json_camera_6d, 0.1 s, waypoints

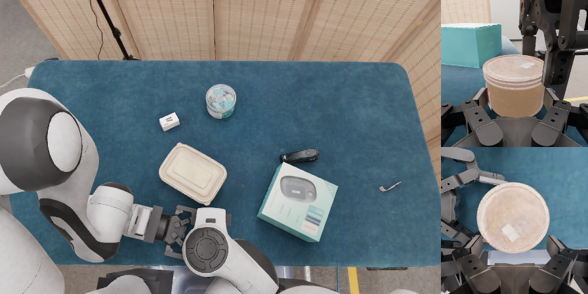R -25 278 738, -1 36 93, 100 4 -1, 85. L -50 256 782, 95 27 14, -21 91 -35, 73. Camera 845, 0 -36 -93
{"right": {"position": [-0.025, 0.278, 0.738], "rotation": [0.040, -0.932, 0.359, 0.999, 0.040, -0.008], "gripper": 0.085}, "left": {"position": [-0.050, 0.256, 0.782], "rotation": [0.228, -0.303, -0.925, -0.211, 0.913, -0.351], "gripper": 0.073}}

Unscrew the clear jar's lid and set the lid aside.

{"right": {"position": [-0.027, 0.268, 0.742], "rotation": [0.045, -0.931, 0.362, 0.999, 0.041, -0.020], "gripper": 0.085}, "left": {"position": [-0.051, 0.257, 0.783], "rotation": [0.235, -0.304, -0.923, -0.212, 0.911, -0.354], "gripper": 0.033}}
